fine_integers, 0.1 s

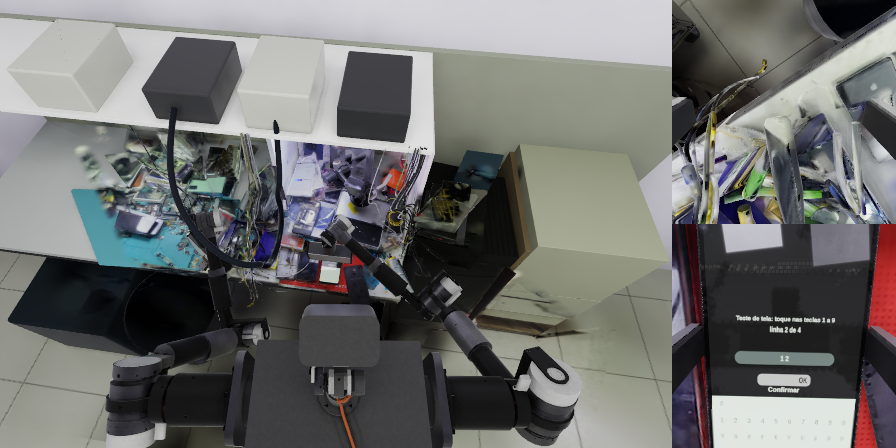R 522 25 31, 24 -3 -97, -12 -99 0, 75. L 464 423 76, -2 0 -100, 66 75 -1, 82. Camera -85 6 1244, 53 0 -84, 1 -100 0
52191,2539,3093,30947,-1816,3821,7478,46388,42304,7578,-11064,-29174,55,8185

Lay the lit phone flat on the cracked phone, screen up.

52246,2615,3094,30934,-1940,3884,6647,46255,42123,7379,-11073,-29174,90,8185
